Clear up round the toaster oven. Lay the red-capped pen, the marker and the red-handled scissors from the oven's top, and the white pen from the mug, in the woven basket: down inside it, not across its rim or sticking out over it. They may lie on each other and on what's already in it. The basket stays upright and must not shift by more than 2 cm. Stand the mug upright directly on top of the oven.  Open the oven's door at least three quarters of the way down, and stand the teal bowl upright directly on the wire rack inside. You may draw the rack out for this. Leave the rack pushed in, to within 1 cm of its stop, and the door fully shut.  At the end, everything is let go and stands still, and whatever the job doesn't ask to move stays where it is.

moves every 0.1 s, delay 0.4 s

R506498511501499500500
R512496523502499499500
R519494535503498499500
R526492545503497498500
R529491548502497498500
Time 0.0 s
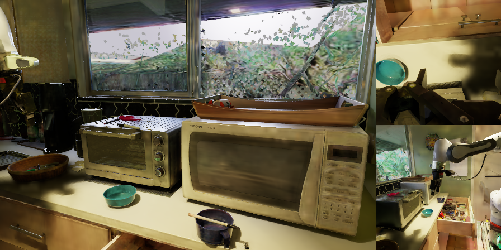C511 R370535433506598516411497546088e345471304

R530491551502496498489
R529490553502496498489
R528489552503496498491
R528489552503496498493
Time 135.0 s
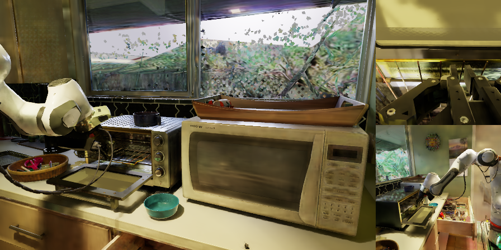C511 R421574473520585548407500537015e370476343

R500503502
R500502502
R500502502
R500502503
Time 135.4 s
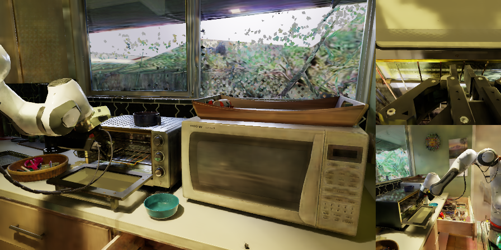C511 R421575473519586548407500537015e370476343

R500502503
R500501503
R500501503
R501499503
R501498503
R501498503
R501497503
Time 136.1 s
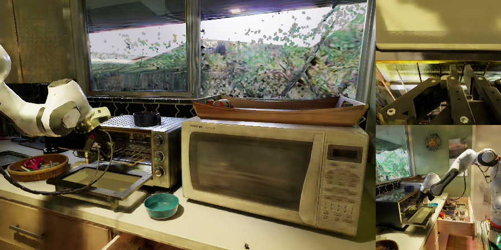C511 R421576472519586547407500537015e370476343

R501478503
R501459503
R505448499
R509442494501499500500
R519455482501499501500
R529471473
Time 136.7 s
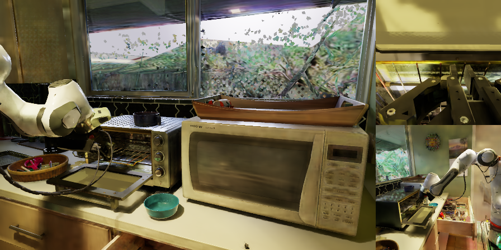C511 R421575473519586547407500538015e370475342

R536484468501499501500
R539492464
R538495462501499501500
R535494462501499501500
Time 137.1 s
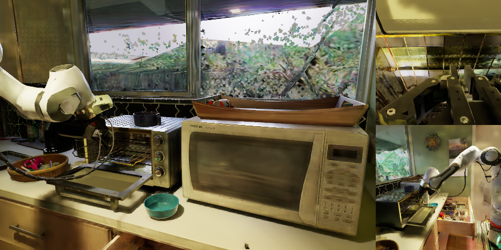C511 R426562470517586548407497537015e368474338

R534492462501499502505
R534491461501499502505
R533491462
R533491462501498501500
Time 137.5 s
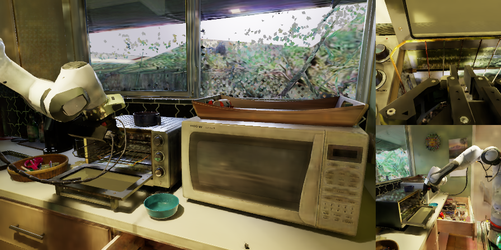C511 R437564462515586549407494537015e369473336

R533491462501498501500
R533491463501499502500
R534492464501499502505
R534493465501499502505
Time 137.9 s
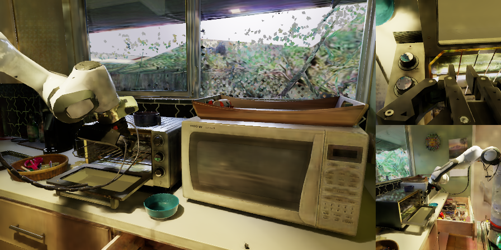C511 R449564451512586550407491537020e370473333

R535494468
R536497471502498502500
R537502473502498502500
R538506476502499502500
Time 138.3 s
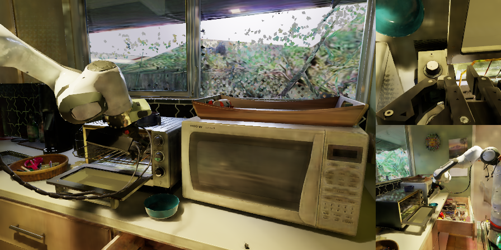C511 R458566441509586550408489537025e371473332

R540512478502499502505
R540517481502499502505
R539519482
R539523484502499502500
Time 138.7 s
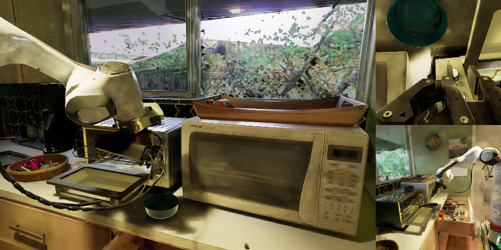C511 R466568432506586551408486536025e374473331

R538525485502498502500
R538525486502498502500
R530515491
R527513495501499500505
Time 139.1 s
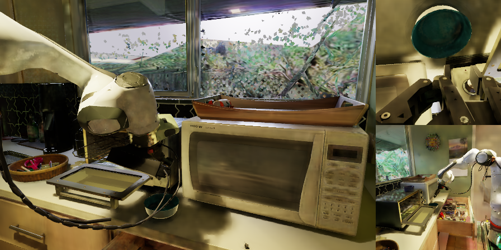C511 R476577424504585552408482536030e381476334

R524511499501499500505
R522510499
R520508499
R518507501
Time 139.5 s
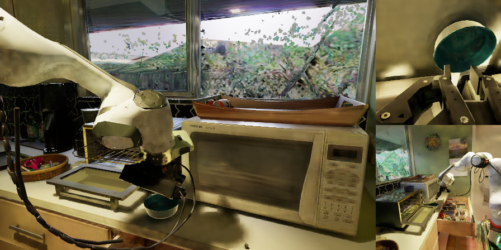C511 R483585420501585552408480535031e386478337

R515505503
R513503505
R512502505502500500500
R512501506
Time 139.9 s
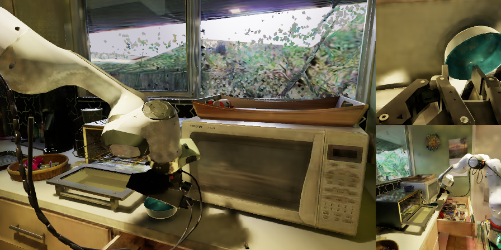C511 R486590419500585552409479535035e390481339

R511501506
R511501506
R511499505
R511496504
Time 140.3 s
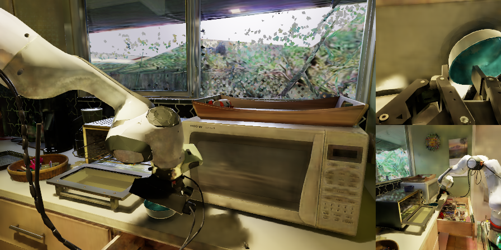C511 R486593420500585552409478535035e392482341

R511494503
R510492502
R510492502
R508493501
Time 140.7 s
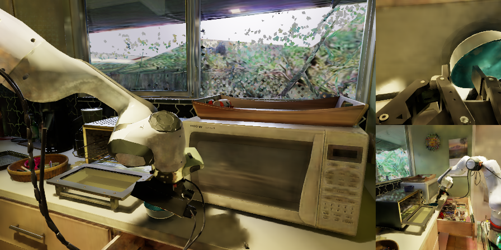C511 R487596421499585552409478535035e393483342

R506496501
R503499500
hold
hold
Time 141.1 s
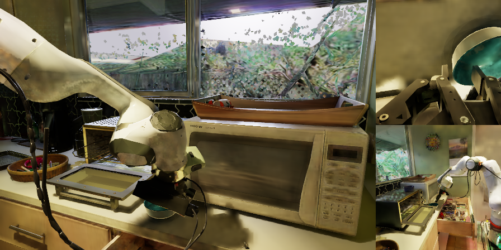C511 R489594422500585553409479534035e394484342

hold
hold
hold
hold
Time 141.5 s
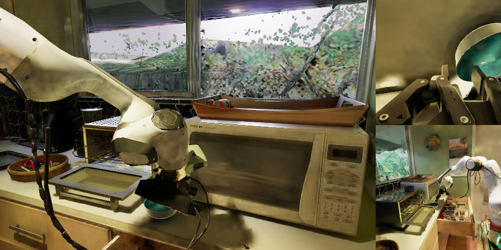C511 R489594422500585553408479534035e394484342

R500507505
R501515511
R501522514
R503526516
R505525515
R505522513
R506514509
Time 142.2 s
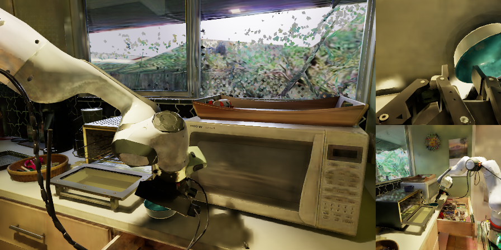C511 R489596424499584554409477534035e396485343

R505508506
R505503503499501497465
R504500502499501497465
R503500501499501497468
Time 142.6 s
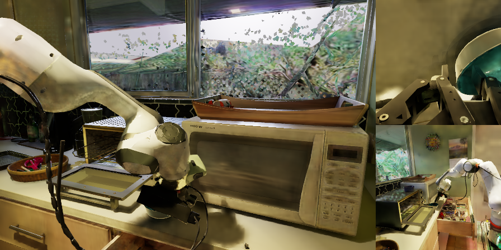C511 R488603427498584554409477533035e398488346

R502500501499501498477
R501501501499500498487
R500501500499500499495
hold
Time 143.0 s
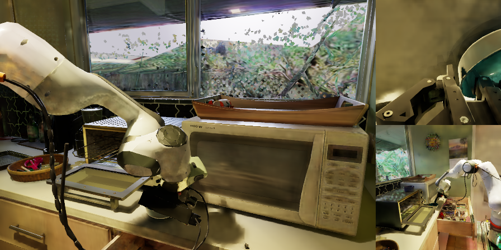C511 R489604428499584554409478534014e399489347

R500501498
R500501498
R500501498
R500501498
